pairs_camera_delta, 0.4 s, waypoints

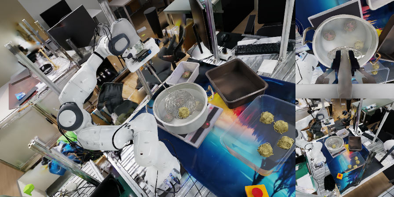R 27 -155 1053, 53 65 55, 76 -65 3, 12. Camera 1006, -38 -65 -66

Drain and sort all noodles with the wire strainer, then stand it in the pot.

position x=-67 y=-32 z=-15 rotation rx=-11.6 ry=-9.1 rz=-11.9 grip=-12
